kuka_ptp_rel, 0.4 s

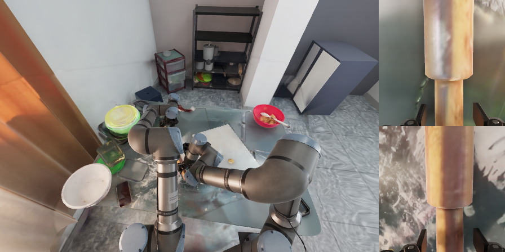R joints -39 -110 -117 -36 107 25, 391 107 46, -14 28 -95, 42 -85 -31, 60. L joints -85 -138 -64 -75 107 157, 748 286 40, -15 28 -95, -42 85 31, 59. Camera -71 48 992, 67 4 -74, 5 -100 0

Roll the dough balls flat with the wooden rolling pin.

R: PTP_REL {A1 0.09, A2 -0.55, A3 -0.15, A4 0.87, A5 0.04, A6 0.54}
R: GRIP(19.8)
L: PTP_REL {A1 0.03, A2 -0.09, A3 -0.45, A4 0.70, A5 0.06, A6 0.52}
L: GRIP(19.8)
